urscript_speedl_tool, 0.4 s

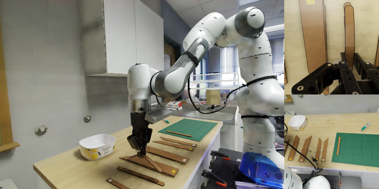R -13 270 529, 1 100 -1, -60 0 -80, 16. Camera 362, 0 7 100, 100 4 0

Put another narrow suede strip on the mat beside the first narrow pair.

speedl(in_tool([-0.012, -0.144, 0.000, 0.01, 0.00, 0.02]), a=5)
rq_move(255)
